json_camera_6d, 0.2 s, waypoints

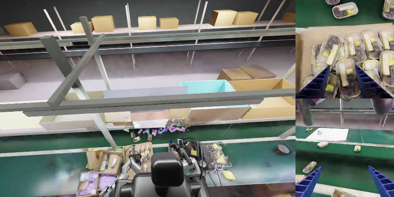R 279 396 1146, -19 -49 85, 98 -18 11, 103. L -129 605 1224, -3 13 99, 100 -8 4, 59. Camera 1337, -3 -70 -71
{"right": {"position": [0.279, 0.396, 1.146], "rotation": [-0.099, -0.856, -0.508, 0.977, -0.179, 0.111], "gripper": 0.103}, "left": {"position": [-0.129, 0.605, 1.224], "rotation": [-0.089, -0.987, 0.130, 0.996, -0.084, 0.044], "gripper": 0.059}}

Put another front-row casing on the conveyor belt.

{"right": {"position": [0.279, 0.396, 1.146], "rotation": [-0.099, -0.856, -0.508, 0.977, -0.179, 0.111], "gripper": 0.103}, "left": {"position": [-0.112, 0.648, 1.178], "rotation": [-0.088, -0.985, 0.147, 0.996, -0.084, 0.031], "gripper": 0.059}}
